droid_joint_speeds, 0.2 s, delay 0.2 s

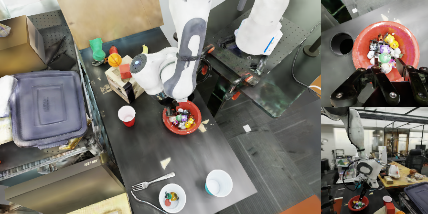R joints -11 43 2 -125 20 145 15, 425 -25 102, -31 28 -91, 69 72 -1, 40. Camera 766 242 945, -31 -34 -89, -74 68 0

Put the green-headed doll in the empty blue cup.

[-0.01, 0.09, 0.00, 0.06, 0.02, 0.01, 0.01, 0.54]
